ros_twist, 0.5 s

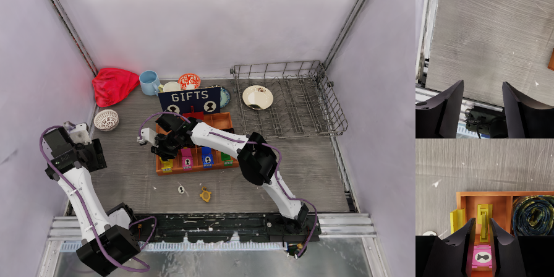R 258 190 101, -7 66 -75, 100 10 -1, 16. L 184 406 195, 55 16 -82, 27 -96 -1, 48. Camera -167 -5 978, 50 1 -87, -1 -100 -2

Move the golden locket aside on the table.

right_twist: {linear: {x: -0.084, y: -0.085, z: 0.033}, angular: {x: -0.20, y: -0.02, z: 0.09}}
right_gripper: {position: 0.065}
left_twist: {linear: {x: 0.000, y: 0.000, z: 0.000}, angular: {x: 0.00, y: 0.00, z: 0.00}}
left_gripper: {position: 0.048}
